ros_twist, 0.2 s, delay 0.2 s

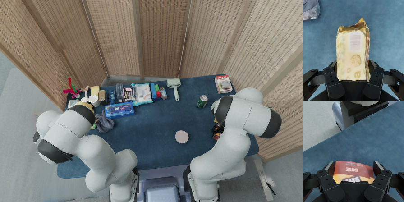R 223 -397 57, -48 24 -85, 45 89 0, 74. L 194 547 60, 6 -34 -94, -98 -18 0, 57. Camera -147 45 1253, 50 1 -87, -3 -100 -3

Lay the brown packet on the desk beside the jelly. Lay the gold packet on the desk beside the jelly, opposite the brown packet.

right_twist: {linear: {x: -0.015, y: 0.087, z: 0.074}, angular: {x: 0.01, y: -0.01, z: 0.54}}
right_gripper: {position: 0.034}
left_twist: {linear: {x: 0.040, y: -0.121, z: 0.059}, angular: {x: 0.01, y: 0.00, z: -0.31}}
left_gripper: {position: 0.057}
